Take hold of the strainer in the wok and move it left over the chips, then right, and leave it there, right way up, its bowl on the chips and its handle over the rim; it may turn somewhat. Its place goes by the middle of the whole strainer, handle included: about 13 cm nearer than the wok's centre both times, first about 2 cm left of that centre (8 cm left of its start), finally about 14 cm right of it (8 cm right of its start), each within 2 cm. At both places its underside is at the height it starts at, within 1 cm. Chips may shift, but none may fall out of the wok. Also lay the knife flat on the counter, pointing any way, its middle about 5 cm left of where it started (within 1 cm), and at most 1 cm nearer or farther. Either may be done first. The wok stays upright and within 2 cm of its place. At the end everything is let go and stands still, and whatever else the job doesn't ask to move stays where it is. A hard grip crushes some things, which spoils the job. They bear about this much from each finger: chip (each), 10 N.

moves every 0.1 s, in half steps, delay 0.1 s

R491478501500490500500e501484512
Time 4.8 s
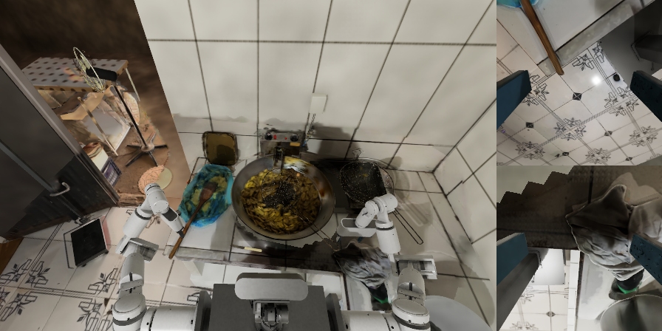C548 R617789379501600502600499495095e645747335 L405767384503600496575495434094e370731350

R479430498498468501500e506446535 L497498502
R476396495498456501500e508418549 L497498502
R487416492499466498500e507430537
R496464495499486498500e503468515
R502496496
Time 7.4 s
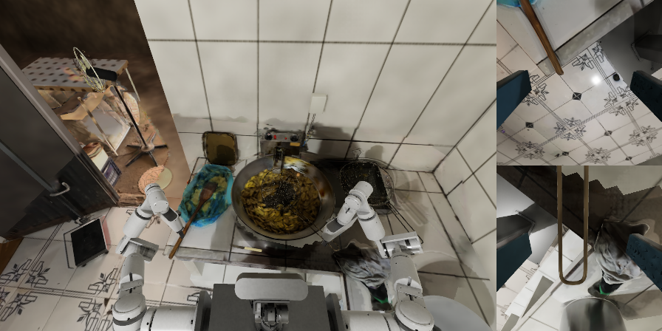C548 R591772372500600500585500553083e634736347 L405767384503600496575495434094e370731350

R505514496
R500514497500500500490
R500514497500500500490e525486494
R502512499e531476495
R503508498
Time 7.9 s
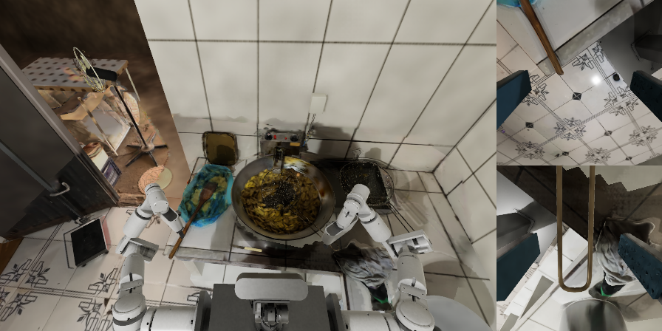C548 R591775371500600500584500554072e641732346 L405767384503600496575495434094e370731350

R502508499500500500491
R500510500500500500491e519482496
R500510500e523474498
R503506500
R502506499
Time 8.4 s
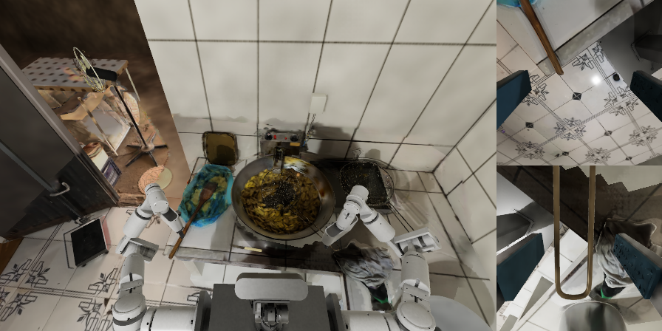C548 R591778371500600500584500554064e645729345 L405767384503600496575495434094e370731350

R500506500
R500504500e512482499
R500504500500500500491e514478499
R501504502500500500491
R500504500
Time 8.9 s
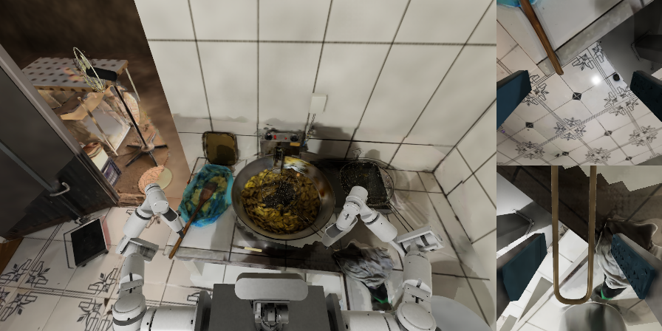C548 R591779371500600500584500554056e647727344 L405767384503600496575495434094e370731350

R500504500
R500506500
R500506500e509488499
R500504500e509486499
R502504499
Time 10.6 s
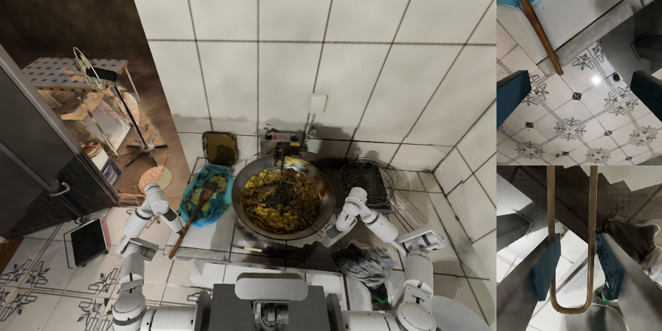C548 R591781371499600500584500554033e647726344 L405767384503600496575495434094e370731350

R500500500500500500468
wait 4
R491496501
R481492504499500498490
R475494503
R474498501
R476502500
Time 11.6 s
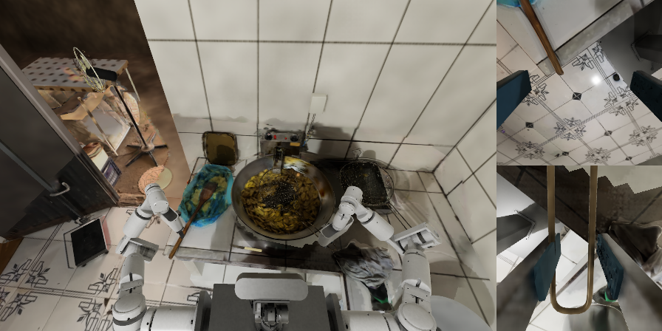C548 R586780371500600500585500553033e643726347 L405767384503600496575495434094e370731350

R476502500
R474500501
R477500502
R486500501e494490505
R487500502e495490506
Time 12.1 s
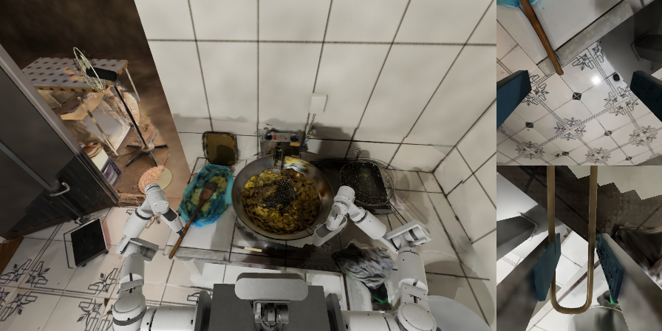C548 R581781371500600500585500553033e638726349 L405767384503600496575495434094e370731350

R484500502
R486500501
R486500501
R486500501
R487500502
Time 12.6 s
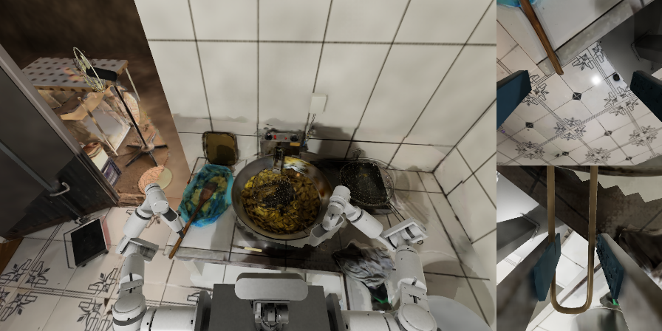C548 R577781371500600499585500553033e636725350 L405767384503600496575495434094e370731350

R488498501
R490498500
R491500501
R491500501
R491500501
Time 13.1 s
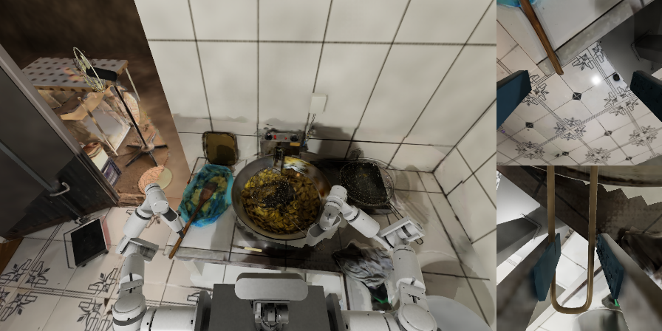C548 R574781371500600499585500553033e633725351 L405767384503600496575495434094e370731350

R493500500
R494500499
R496500501
R496500501
R496500501
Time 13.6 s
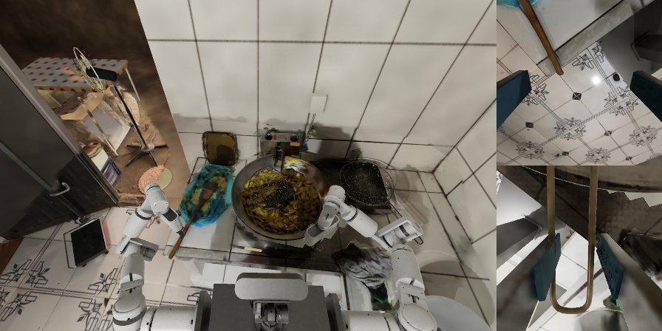C548 R573781372500600499585500553033e632725352 L405767384503600496575495434094e370731350

R496500501
R496500501
R496498501
R496498501
R496500501
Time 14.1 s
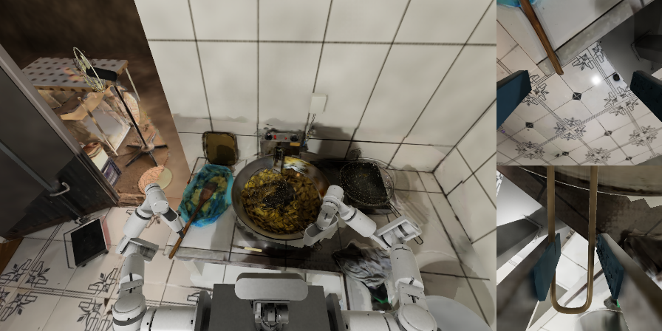C548 R572781372500600499585500553033e630725352 L405767384503600496575495434094e370731350

R496500501
R493500500
R494500499
R496500501
hold
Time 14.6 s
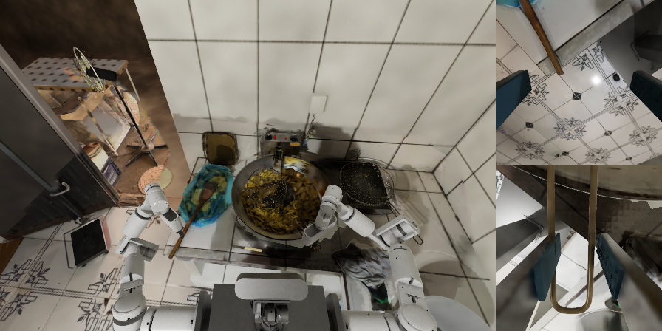C548 R570781372500600499585500553033e630725352 L405767384503600496575495434094e370731350

hold
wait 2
R512500499
R523500501
R527500500
R527500500
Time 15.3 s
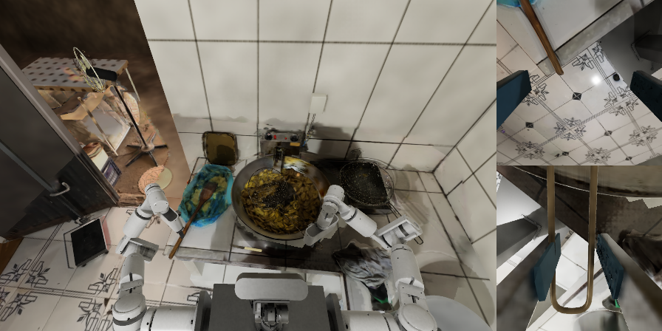C548 R574781372501600500584500554033e632725351 L405767384503600496575495434094e370731350

R526500501
R523500501
R524500500
R527500500
R527500500
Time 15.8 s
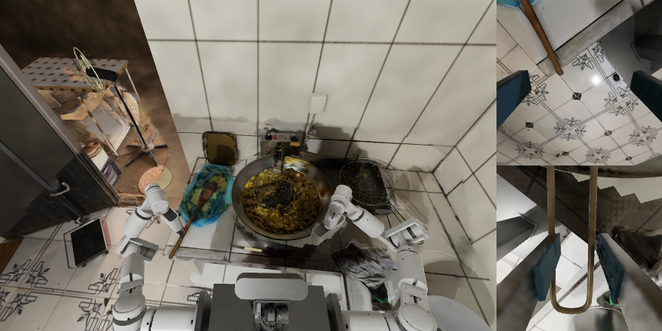C548 R581780372501600500584500554033e638724349 L405767384503600496575495434094e370731350

R526498501
R524498500
R524500500
R524500500
R526500501
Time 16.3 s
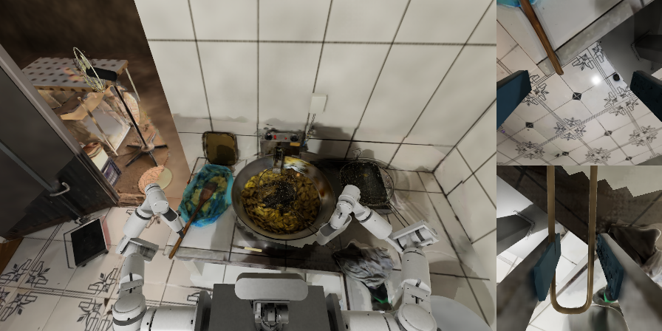C548 R588780372501600500584500554033e644724347 L405767384503600496575495434094e370731350

R526498501
R523498501
R524498500
R524496500
R526496501497502500490
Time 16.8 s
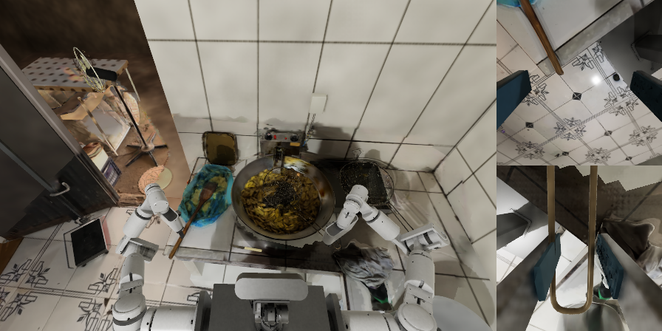C548 R595780373500600499584500554033e650722343 L405767384503600496575495434094e370731350

R526496501e520484490
R526496501e520482490
R523496501
R514498499
R513498501499500498490
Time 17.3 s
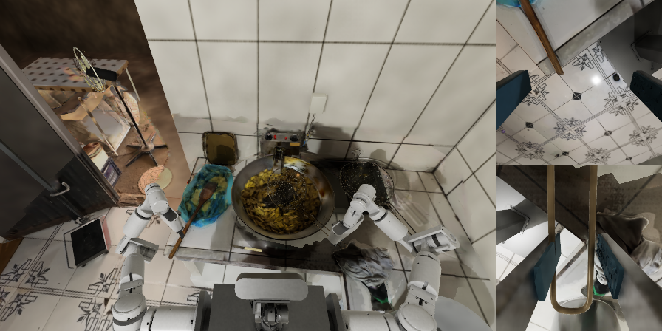C548 R600779372501600498584500554033e654720341 L405767384503600496575495434094e370731350

R516496501
R516496501
R514496499
R514496499
R513498501497500500490
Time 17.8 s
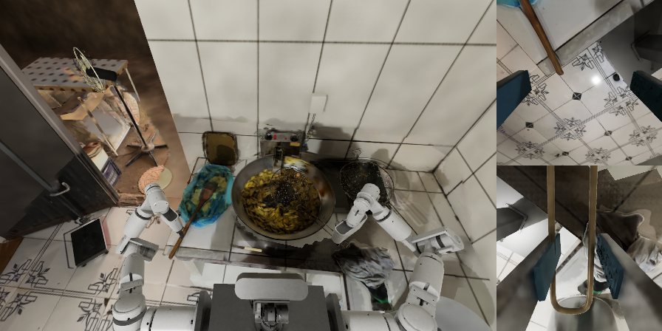C548 R604778373501600498584500554033e657719340 L405767384503600496575495434094e370731350

R510498500
R508498501
R510498500
R509498499
R507498500
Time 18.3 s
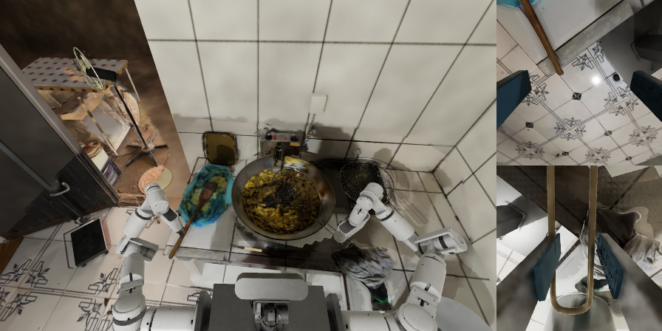C548 R607778373501600497584501554033e658719339 L405767384503600496575495434094e370731350

R506500501
R506500501
R507498500e506486498
R504498499e504486499
R503500500
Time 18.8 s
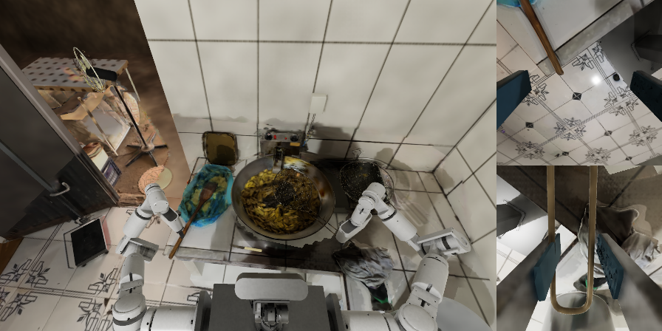C548 R608777373502600497584500554033e659717338 L405767384503600496575495434094e370731350

R503500500
R506500501
R506500501
R504500499
R504500499
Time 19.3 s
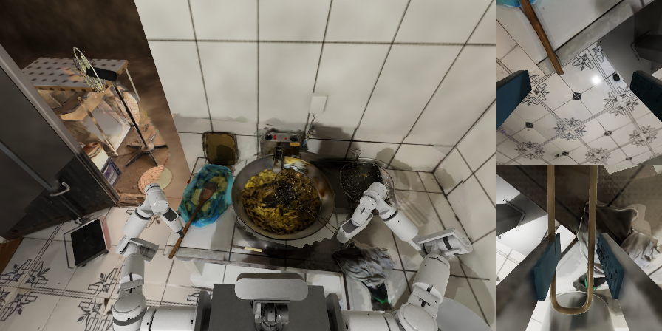C548 R609777373501600497584501554033e660717338 L405767384503600496575495434094e370731350

R504500499
R504500499
R506500501
R506500501
hold
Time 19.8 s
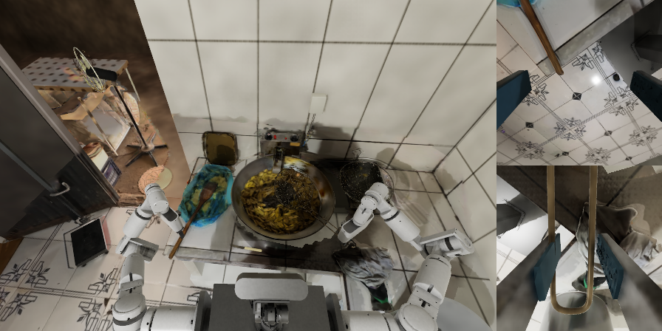C548 R610777373501600497584501554033e661717337 L405767384503600496575495434094e370731350

hold
hold
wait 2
R500500500499502498523
R500500500499500498523
R500500500500500500518
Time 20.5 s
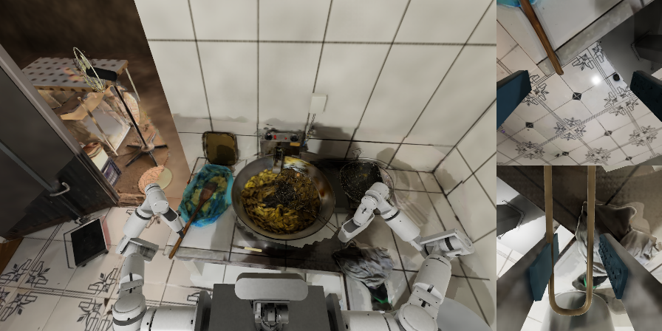C548 R611777373501600497585501553050e661716337 L405767384503600496575495434094e370731350

R500500500500500500505
hold
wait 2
R500488500
R500476500
R500472500
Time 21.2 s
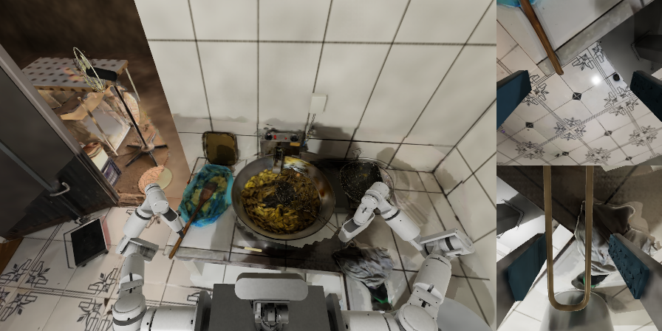C548 R611775373502600497584500554054e661715338 L405767384503600496575495434094e370731350

R500472500
R498472501
R498472501
R500472500
R500472500
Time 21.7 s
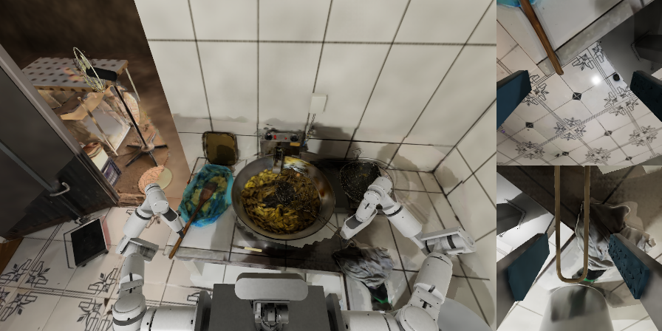C548 R611767373502600497584500554054e660712339 L405767384503600496575495434094e370731350

R500482500
R500494500
hold
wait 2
L507502503499502498500e503502500
L521512505499508496500e508506501
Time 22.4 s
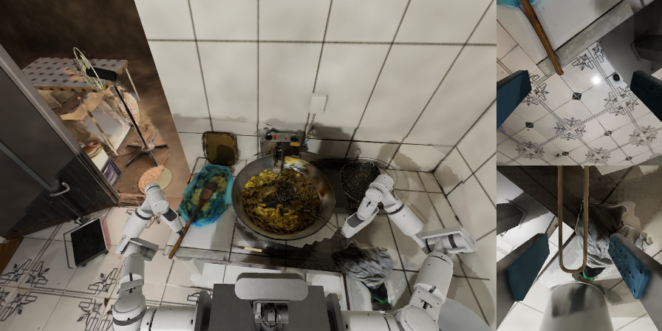C548 R611765373502600497584500554054e659710339 L405768384503600496575495434094e371732350

L540526508497514490500e513514501
L558538512497520485500e520520503
L572548515497524482500e527524503
L588558516498528480500e532528504
L598566516498532477500e538532502
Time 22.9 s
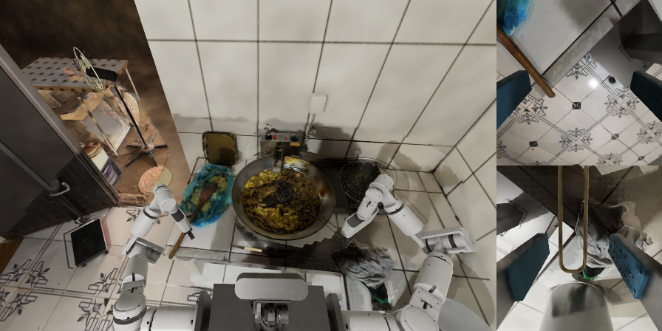C548 R611765373502600497584500554054e659710339 L423778388517598492558483420094e376737350

L605570516500534476500e543536501
L611576514501536474500e546536499
L615580509505536472500e546538496
L613580507507534473500e547540493
L610580505510532476500e549538492
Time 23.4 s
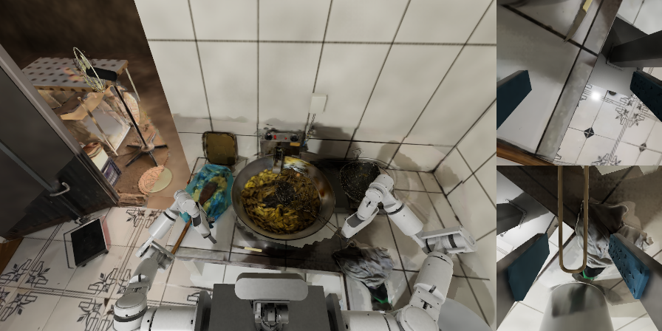C548 R611765373502600497584500554054e659710339 L453799391537592486522476405094e388747350

L606578500512530476500e549536489
L601576496514530478500e548534488
L593572495514528482500e546530489
L584566494516524484500e542526487
L573560492514520485500e537524486
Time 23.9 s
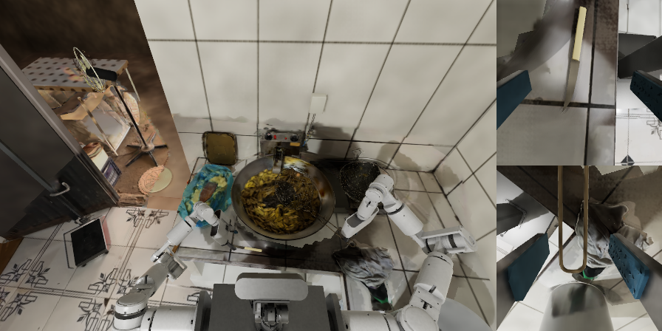C548 R611765373502600497584500554054e659710339 L479819391551585486491489401094e400755347

L559550490513518488500e531520488
L547540491511514492500e525516490
L534530493508510494500e520510493
L519516496505506496500e512506496
L506506498e504502499
